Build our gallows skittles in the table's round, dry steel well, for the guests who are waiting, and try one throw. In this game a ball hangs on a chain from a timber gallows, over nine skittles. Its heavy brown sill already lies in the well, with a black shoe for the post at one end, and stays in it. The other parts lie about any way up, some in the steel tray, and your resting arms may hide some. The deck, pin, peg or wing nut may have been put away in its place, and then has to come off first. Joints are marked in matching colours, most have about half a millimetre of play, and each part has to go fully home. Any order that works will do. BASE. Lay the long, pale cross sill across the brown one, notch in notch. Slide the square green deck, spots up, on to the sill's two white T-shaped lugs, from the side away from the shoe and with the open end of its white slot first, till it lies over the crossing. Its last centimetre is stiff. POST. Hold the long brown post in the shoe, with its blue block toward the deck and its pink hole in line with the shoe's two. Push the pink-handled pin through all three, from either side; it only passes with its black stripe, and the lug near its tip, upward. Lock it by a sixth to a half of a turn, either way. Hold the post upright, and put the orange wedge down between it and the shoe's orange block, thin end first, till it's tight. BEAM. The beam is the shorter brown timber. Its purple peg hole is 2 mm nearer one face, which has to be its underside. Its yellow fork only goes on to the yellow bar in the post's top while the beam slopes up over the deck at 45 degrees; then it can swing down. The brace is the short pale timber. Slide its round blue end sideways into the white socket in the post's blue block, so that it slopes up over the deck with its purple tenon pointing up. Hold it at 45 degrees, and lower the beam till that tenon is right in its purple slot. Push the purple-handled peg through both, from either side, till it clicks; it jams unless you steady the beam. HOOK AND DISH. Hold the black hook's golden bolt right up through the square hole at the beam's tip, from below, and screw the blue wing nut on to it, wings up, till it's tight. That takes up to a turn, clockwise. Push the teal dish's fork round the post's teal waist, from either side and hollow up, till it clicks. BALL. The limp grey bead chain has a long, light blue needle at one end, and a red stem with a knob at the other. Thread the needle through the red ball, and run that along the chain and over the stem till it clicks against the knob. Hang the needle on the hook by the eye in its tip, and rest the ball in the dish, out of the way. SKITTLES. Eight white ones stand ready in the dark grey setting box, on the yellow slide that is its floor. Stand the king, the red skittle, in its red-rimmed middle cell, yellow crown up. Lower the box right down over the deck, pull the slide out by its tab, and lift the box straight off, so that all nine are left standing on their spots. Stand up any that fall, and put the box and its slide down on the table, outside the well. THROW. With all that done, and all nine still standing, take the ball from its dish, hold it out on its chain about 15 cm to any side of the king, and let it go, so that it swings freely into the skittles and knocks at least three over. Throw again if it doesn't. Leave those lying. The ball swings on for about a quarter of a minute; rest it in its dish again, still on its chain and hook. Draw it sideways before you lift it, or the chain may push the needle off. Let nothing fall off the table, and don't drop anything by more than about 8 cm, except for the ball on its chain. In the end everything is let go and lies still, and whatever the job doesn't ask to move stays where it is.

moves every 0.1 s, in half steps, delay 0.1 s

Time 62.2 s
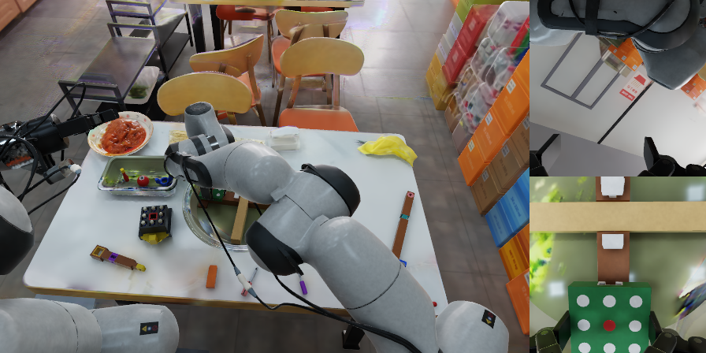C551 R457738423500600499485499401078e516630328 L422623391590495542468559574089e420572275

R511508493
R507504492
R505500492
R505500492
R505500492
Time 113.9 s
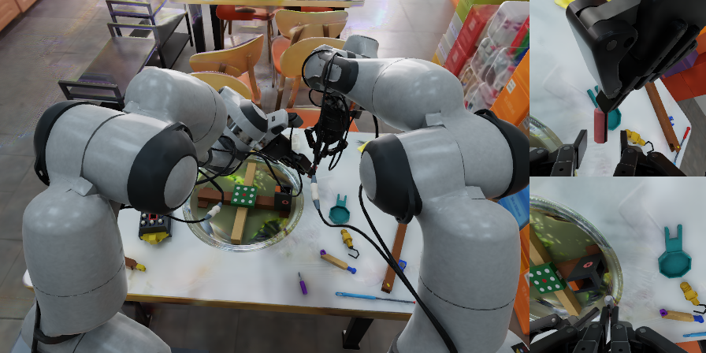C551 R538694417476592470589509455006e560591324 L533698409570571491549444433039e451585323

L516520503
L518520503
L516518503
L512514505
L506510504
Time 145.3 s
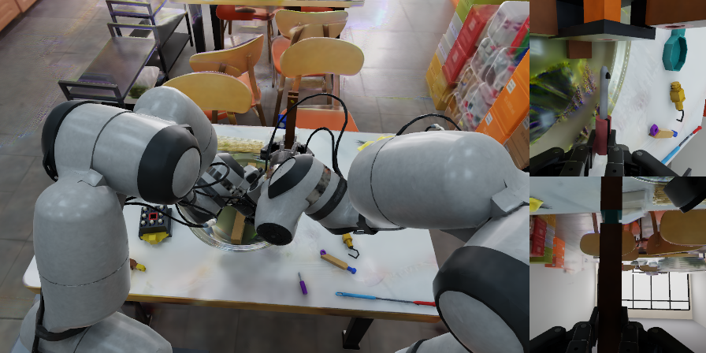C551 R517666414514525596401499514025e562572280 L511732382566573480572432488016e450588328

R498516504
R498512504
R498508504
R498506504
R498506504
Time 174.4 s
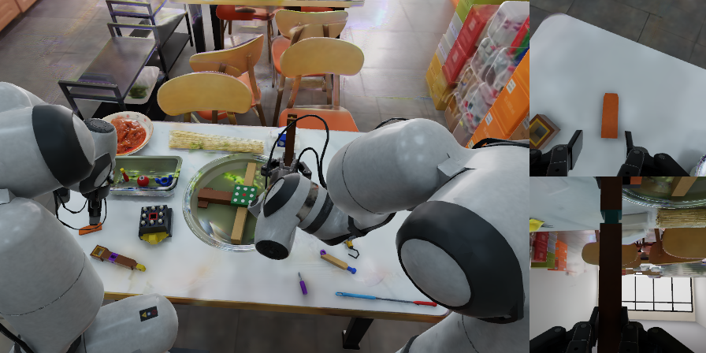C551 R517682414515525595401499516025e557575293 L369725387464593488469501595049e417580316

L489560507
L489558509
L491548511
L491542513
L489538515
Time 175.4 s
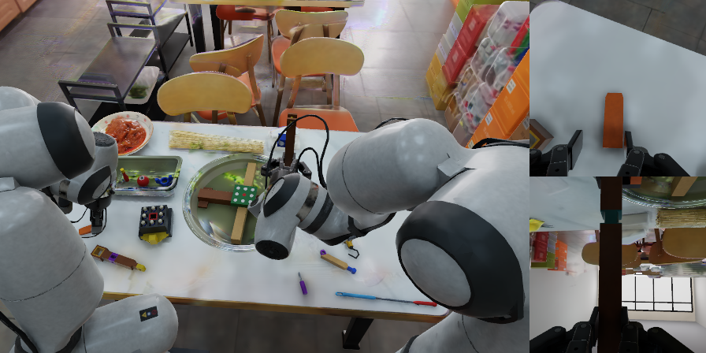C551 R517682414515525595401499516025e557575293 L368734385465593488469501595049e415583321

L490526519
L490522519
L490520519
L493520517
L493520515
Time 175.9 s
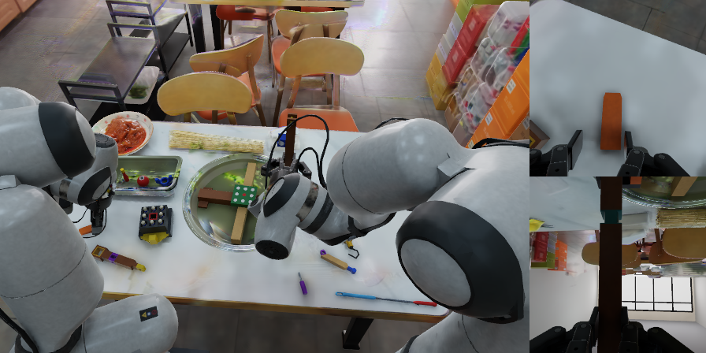C551 R517682414515525595401499516025e557575293 L367735386465593488469501595049e414584323

L495518512
L498510506
L498502502
L500496500
L500492498
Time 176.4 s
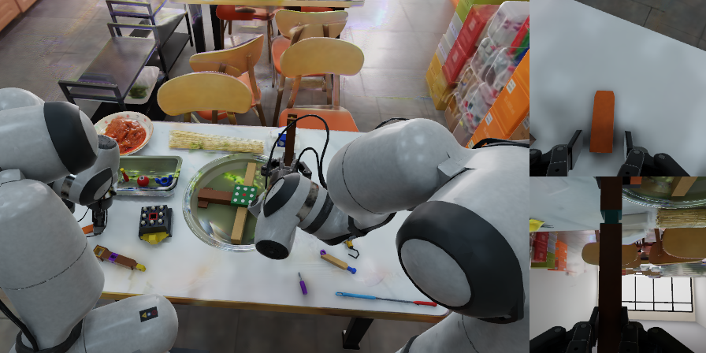C551 R517682414515525595401499516025e557575293 L367738388465593488469501595049e413586326

L502492496
L502492496
L502492496
L502492496
L502494496
L502494496
L502494494
L502496494
L503498492
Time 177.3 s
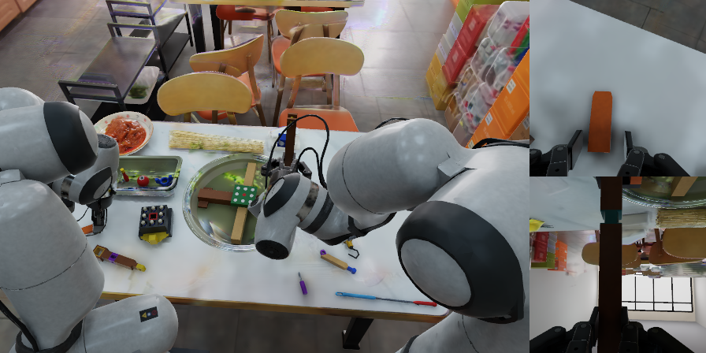C551 R517682414515525595401499516025e557575293 L367737389465593488469500595049e413586325

L503500492
L502500494
hold
hold
hold
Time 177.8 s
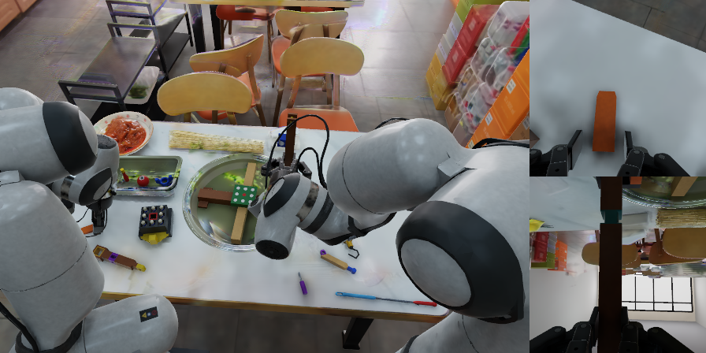C551 R517682414515525595401499516025e557575293 L367737388465593488468501595049e413586325

L498500502500500500460
L498500502500500500460
L498500502500500500460
L500500502500500500468
L500500502500500500476
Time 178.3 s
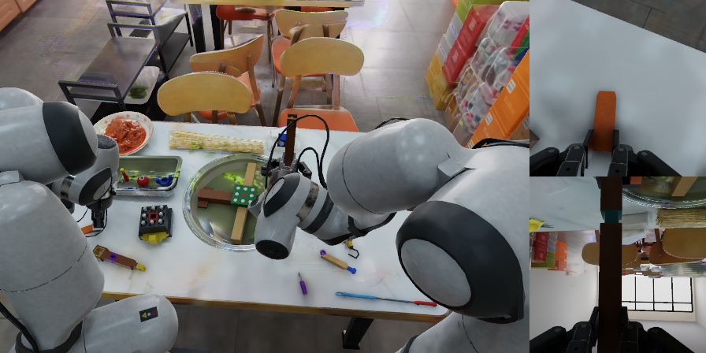C551 R517682414515525595401499516025e557575293 L367737387465593488468500595023e413585325

L500500502500500500476
L500500502500500500476
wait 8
L498490502
L500480502
L500464500
L500450498
L502436494
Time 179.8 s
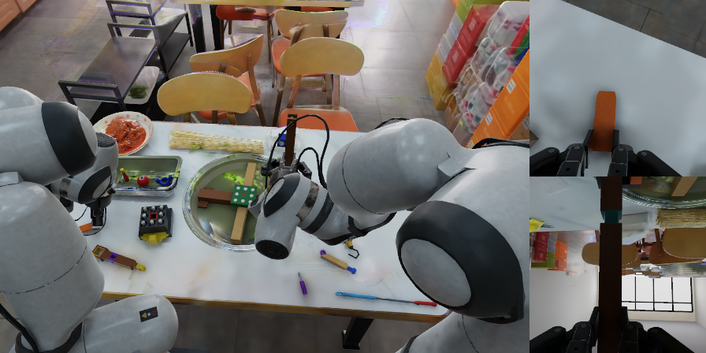C551 R517682414515525595401499516025e557575293 L366734389464593489468499595023e414584322

L507426492
L534430475497502490490
L561438459497504484490
L583446444498506478490
L568462449499506482490
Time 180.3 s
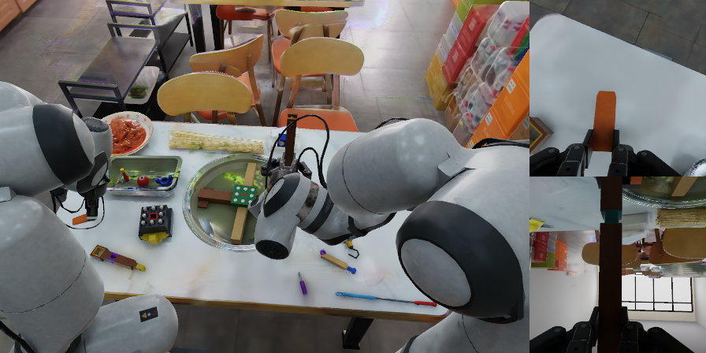C551 R517682414515525595401499516025e557575293 L370722388467594489468500595023e418579314

L568462447499506482490
L570460447500506480490
L580456446500506476490
L564464457499506482490
L567460459499506482490
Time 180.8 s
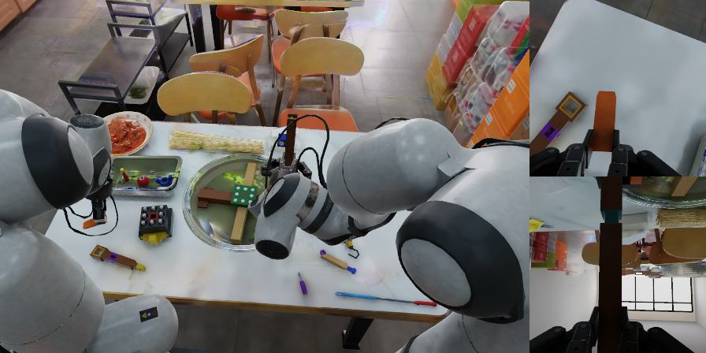C551 R517682414515525595401499516025e557575293 L382715380478597490471503596023e424574302

L573458460500508478490
L586456459502508474490
L569464465502508480490
L571462467502508480490
L579460468502508476490
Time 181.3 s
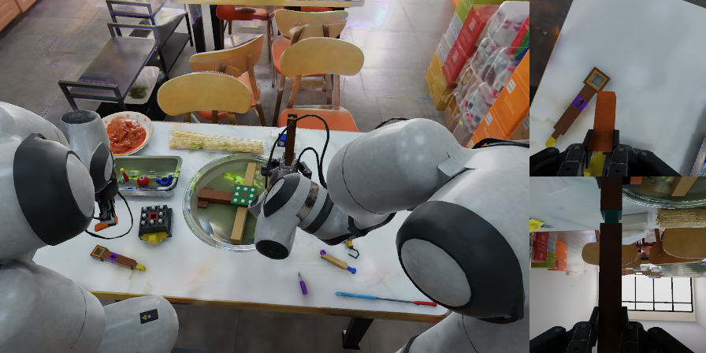C551 R517682414515525595401499516025e557575293 L394709375489599491474506596023e428571290

L589456469502508472490
L570464475504508478490
L572464480504508478490
L578464482504508474490
L590462483505508468490
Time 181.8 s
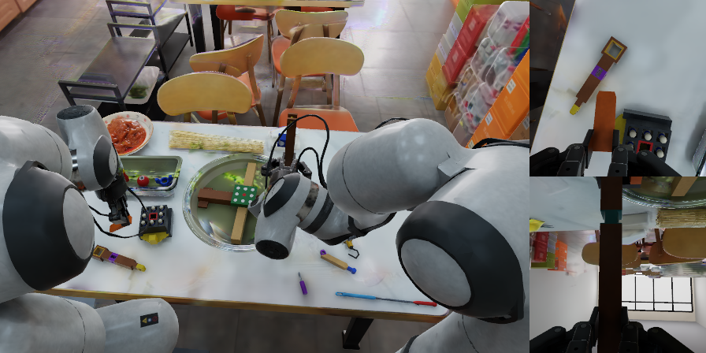C551 R517682414515525595401499516025e557575293 L407703372502600492478509597023e431571280

L569470487504508474490
L573470492506508474490
L579470496506508470490
L592468499507508466490
L572476500504508472490
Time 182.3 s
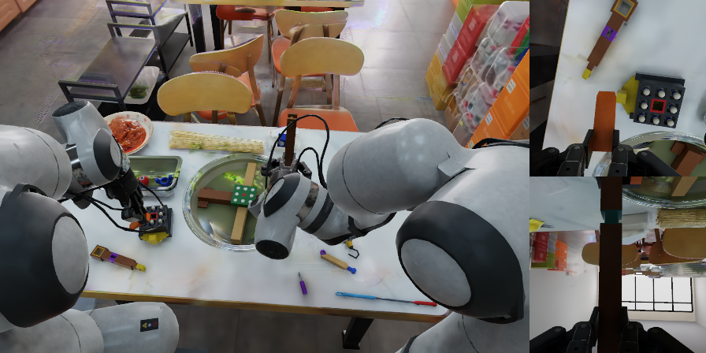C551 R517682414515525595401499516025e557575293 L422698371518598493483510598023e431571275

L574476506504508472490
L579478514505508468490
L591476521507508464490
L569478521506506472490
L568482527504508472490
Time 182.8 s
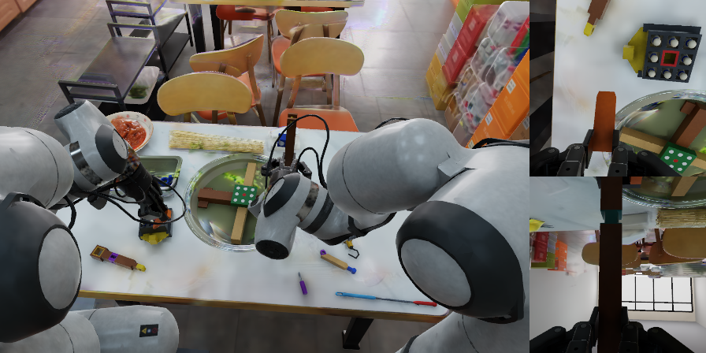C551 R517682414515525595401499516025e557575293 L436695372534594494489510599023e430571274

L575484536504508470490
L587486545505508466490
L565494541502506474490
L564502547500508474490
L568504554500508472490
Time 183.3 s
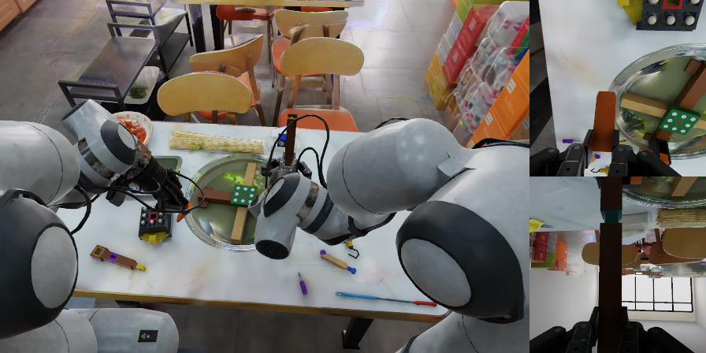C551 R517682414515525595401499516025e557575293 L450692375548588495494509599023e429571277

L580506560503508468490
L560508553502506474490
L562512555502508474490
L568510559502508472490
L577508568502508470490
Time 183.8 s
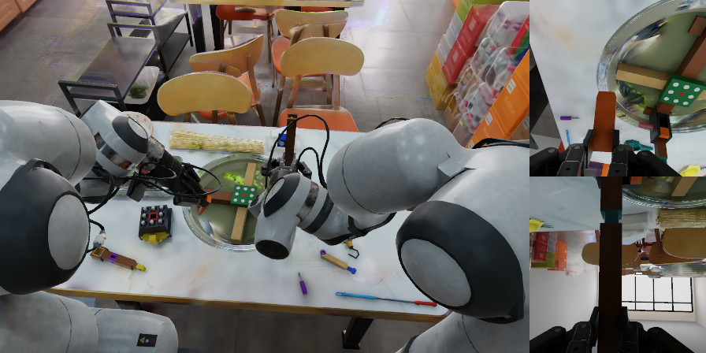C551 R517682414515525595401499516025e557575293 L463692381561579494500508600023e429571287

L560510559502506476490
L561514563502506476490
L565516565502506474490
L577516570502506470490
L559516561502504478490
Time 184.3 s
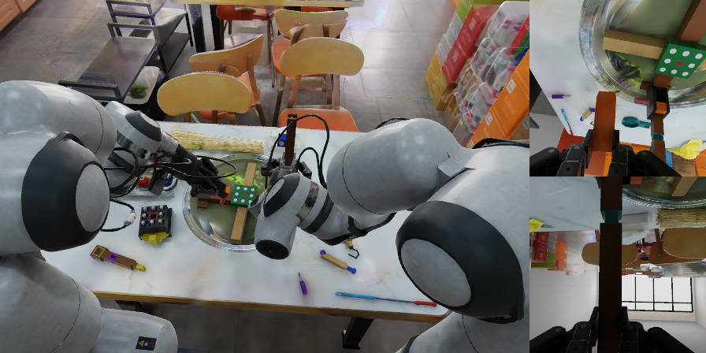C551 R517682414515525595401499516025e557575293 L475691389572569492504507600023e431573299

L563520563502506478490
L569520568504506476490
L581518573504506472490
L563520563504504478490
L565522563504504476490
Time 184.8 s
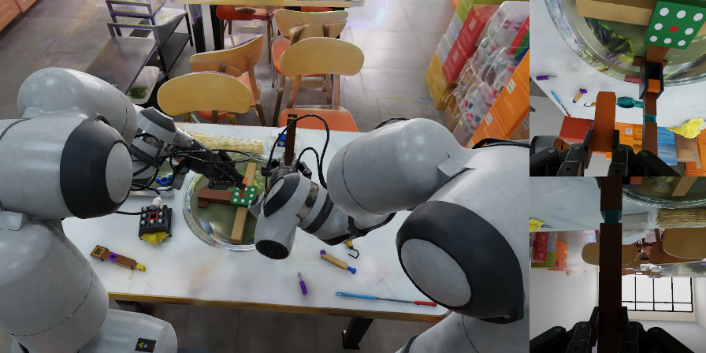C551 R517682414515525595401499516025e557575293 L487693397580559489509506599023e433577311

L569520568504504474490
L579518572504504472490
L561520561504504478490
L563524561504504476490
L560524559504502476490
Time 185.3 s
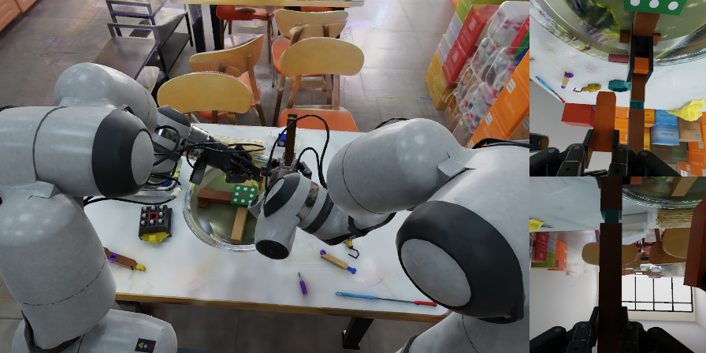C551 R517682414515525595401499516025e557575293 L499694405586549487513504599023e436582323

L560522559504502476490
L554522554504502478490
L540518547503502482490
L529524538503500486490
L520528532503498488490
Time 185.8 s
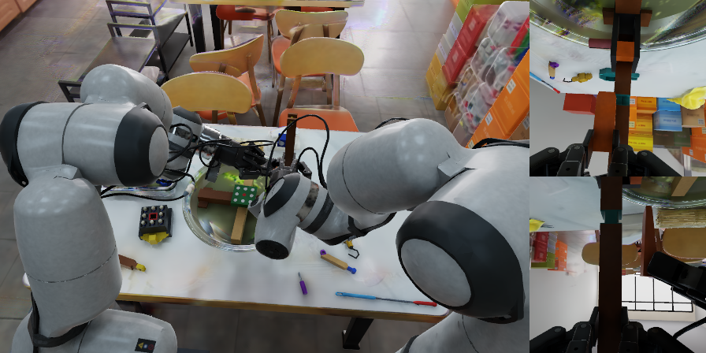C551 R517682414515525595401499516025e557575293 L507696410590542485516502599023e438588331

L514530527503496490490
L512530523503496492490
L512528523503496492490
L512528523503496492490
L512528523502496494490
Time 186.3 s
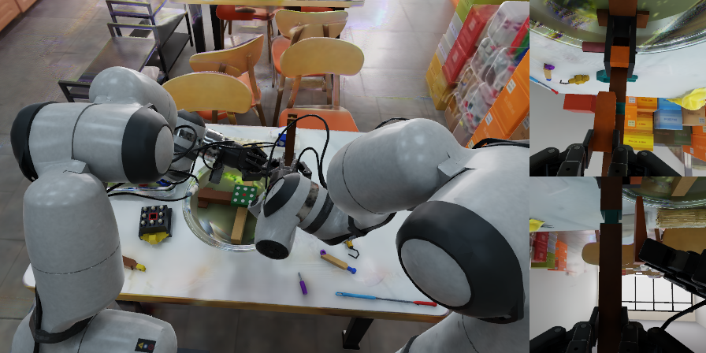C551 R517682414515525595401499516025e557575293 L509700411590540484516502599023e438591334

L512526523502496494490
L510522523502496494490
L508518523502496494490
L506514523504496494490
L506514523504496494490
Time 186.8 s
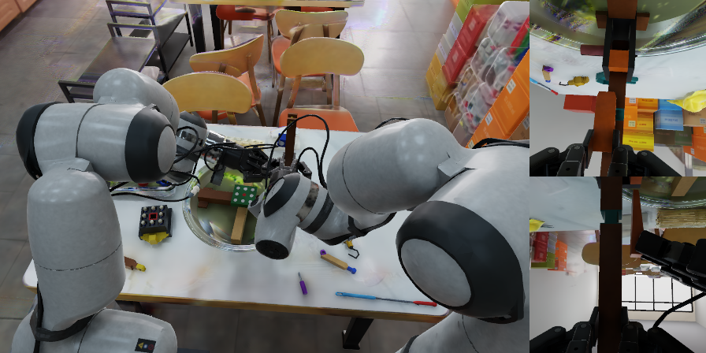C551 R517682414515525595401499516025e557575293 L509701411590540484517502599023e439592336

L506512521502496494490
L505514518502496496490
L503512514
L499506510
L498500506
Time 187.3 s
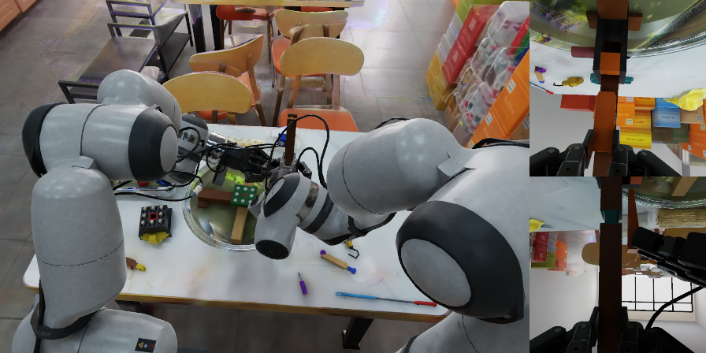C551 R517682414515525595401499516025e557575293 L510703414591538486515500599023e439594338

L498496502
L498494498
L500496496
L500496496
L498496496
L498496496
L498496496
L498496496
L498496496
L498498496
L498498494
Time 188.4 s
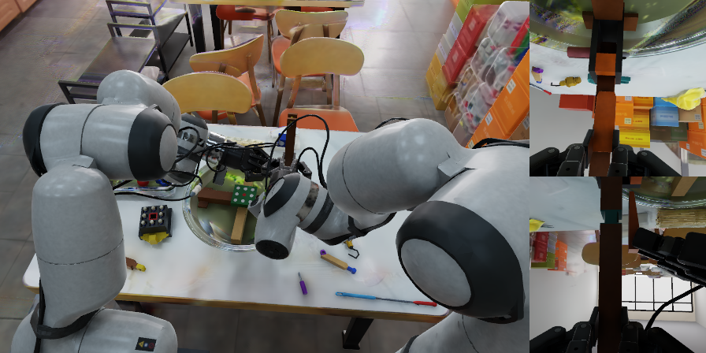C551 R517682414515525595401499516025e557575293 L510703415592538486515500599023e438594338

L498500494
L498500494
L498502496
hold
hold
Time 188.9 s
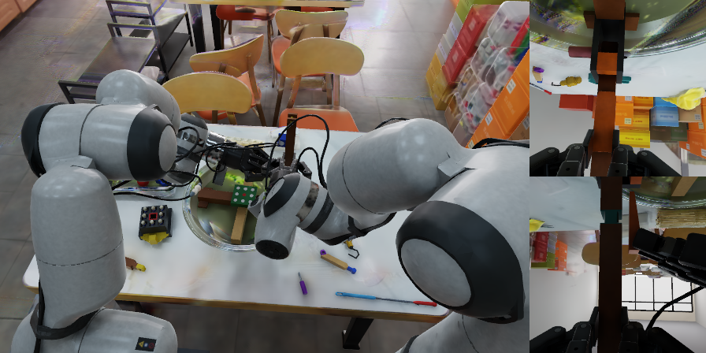C551 R517682414515525595401499516025e557575293 L510703414591538486515500599023e438594338

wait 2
L504504498
L508510499500504498490
L510514499
L512516499500506498490
L512516499500506498490
L510516501
L508516501
L506516502
